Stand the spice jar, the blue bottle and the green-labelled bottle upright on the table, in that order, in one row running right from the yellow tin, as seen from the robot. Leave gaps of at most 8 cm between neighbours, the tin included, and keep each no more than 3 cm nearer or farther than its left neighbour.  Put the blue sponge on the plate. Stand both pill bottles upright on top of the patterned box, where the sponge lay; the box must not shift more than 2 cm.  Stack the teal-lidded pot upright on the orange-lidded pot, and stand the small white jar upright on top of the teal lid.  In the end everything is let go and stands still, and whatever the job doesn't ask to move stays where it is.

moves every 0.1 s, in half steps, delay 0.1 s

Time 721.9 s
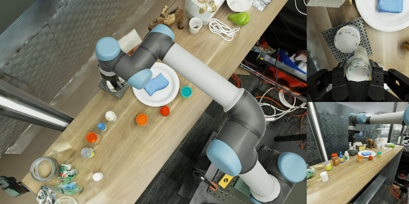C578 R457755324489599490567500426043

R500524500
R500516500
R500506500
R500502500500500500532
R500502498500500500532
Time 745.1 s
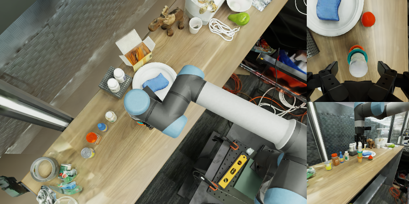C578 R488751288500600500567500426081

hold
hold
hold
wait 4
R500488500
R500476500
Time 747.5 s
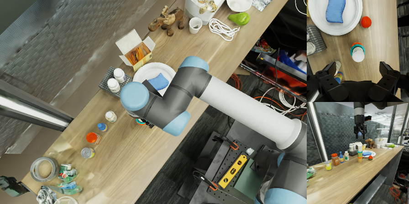C578 R488734288500600500567500426085

hold
hold
hold
hold
hold
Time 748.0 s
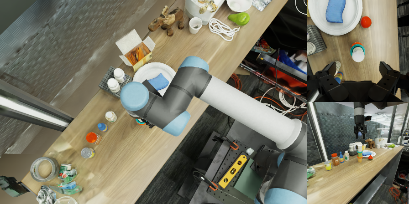C578 R488734288500600500567500426085

hold
hold
hold
hold
hold
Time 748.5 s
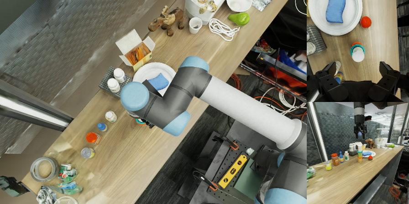C578 R488734288500600500567500426085

done
